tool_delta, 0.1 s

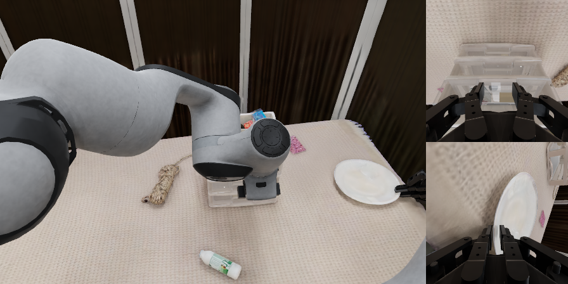R 565 769 609, -67 63 39, -54 -78 33, 12. L 74 624 562, -4 85 52, -100 0 -8, 42. Camera 799, -2 67 74, 100 3 0

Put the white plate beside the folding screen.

R500501499500500500488 L490499506500500500500
